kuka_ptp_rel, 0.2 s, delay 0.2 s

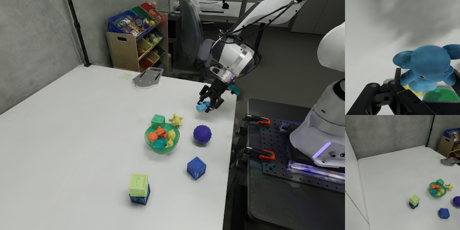R joints -86 50 43 -137 42 172 -137, 417 -206 70, 45 41 -80, -67 74 0, 69. Camera 347 554 663, 22 -73 -65, -96 -29 0

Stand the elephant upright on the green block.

PTP_REL {A1 0.11, A2 -0.05, A3 -0.04, A4 0.05, A5 0.28, A6 -0.07, A7 -0.19}
GRIP(29.8)
